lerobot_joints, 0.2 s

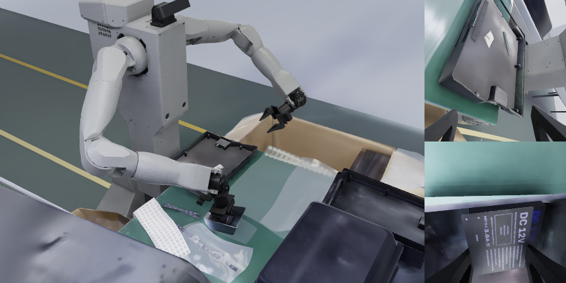R joints -59 -54 91 96 58 40 40, 532 -213 28, 11 17 -98, -15 98 16, 48. L joints 40 72 -70 -85 52 33 87, 412 332 137, -40 -83 -40, -56 -13 82, 71. Camera 1219 -1352 1309, -45 69 -56, 83 55 0
{"right_j1.pos": -58.6, "right_j2.pos": -54.3, "right_j3.pos": 90.9, "right_j4.pos": 96.3, "right_j5.pos": 58.3, "right_j6.pos": 40.4, "right_j7.pos": 39.7, "right_grip.pos": 53, "left_j1.pos": 40.1, "left_j2.pos": 71.5, "left_j3.pos": -70.0, "left_j4.pos": -85.3, "left_j5.pos": 51.9, "left_j6.pos": 33.2, "left_j7.pos": 86.9, "left_grip.pos": 78}

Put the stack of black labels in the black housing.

{"right_j1.pos": -59.4, "right_j2.pos": -54.5, "right_j3.pos": 90.4, "right_j4.pos": 96.6, "right_j5.pos": 57.0, "right_j6.pos": 41.4, "right_j7.pos": 40.6, "right_grip.pos": 48, "left_j1.pos": 40.1, "left_j2.pos": 71.5, "left_j3.pos": -70.0, "left_j4.pos": -85.3, "left_j5.pos": 51.9, "left_j6.pos": 33.2, "left_j7.pos": 86.9, "left_grip.pos": 80}
